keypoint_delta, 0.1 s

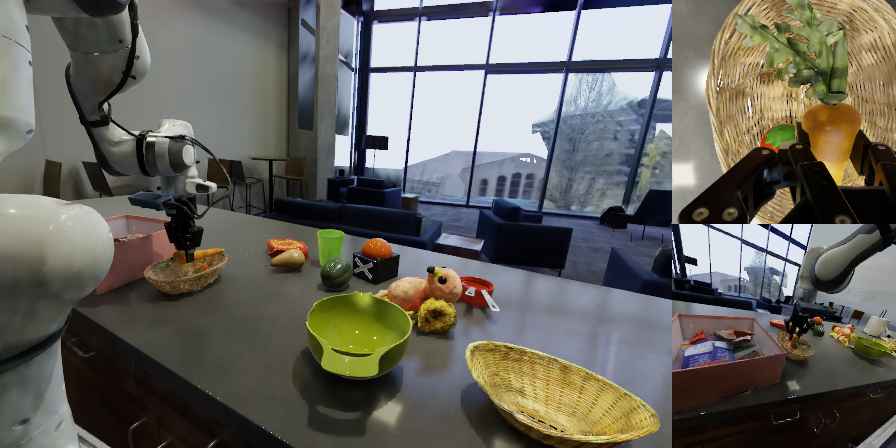R -389 304 826, 2 100 -2, -84 3 54, 34. Camera 382, 1 23 97, 100 -4 0

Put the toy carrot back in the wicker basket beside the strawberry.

R492508508481502512507499496
